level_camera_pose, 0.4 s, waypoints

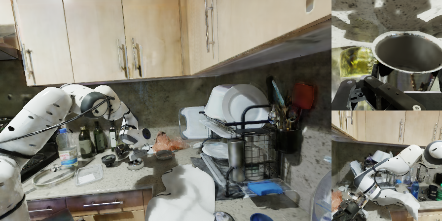R -347 431 1127, -63 52 58, -68 -2 -73, 87. Camera 499, -1 13 99, 100 7 0
R413608532437552558432498427087

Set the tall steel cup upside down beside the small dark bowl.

R420612528442560555431500428047
